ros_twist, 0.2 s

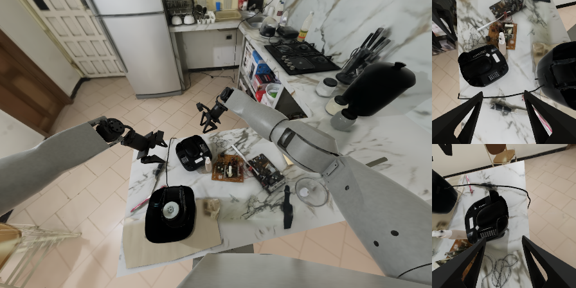R 675 134 132, -35 63 -70, 94 26 -23, 66. L 475 289 195, 5 -58 -81, -100 -3 -4, 74. Base. Head 0 56. Camera 161 62 734, 56 1 -83, 1 -100 0

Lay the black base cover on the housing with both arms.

right_twist: {linear: {x: 0.000, y: 0.000, z: 0.000}, angular: {x: 0.00, y: 0.00, z: 0.00}}
right_gripper: {position: 0.068}
left_twist: {linear: {x: 0.104, y: 0.053, z: -0.017}, angular: {x: -0.34, y: 0.24, z: 0.93}}
left_gripper: {position: 0.075}
cmd_vel: {linear: {x: 0.000, y: 0.000}, angular: {z: 0.00}}
head: {pan: 0.00, tilt: 0.00}
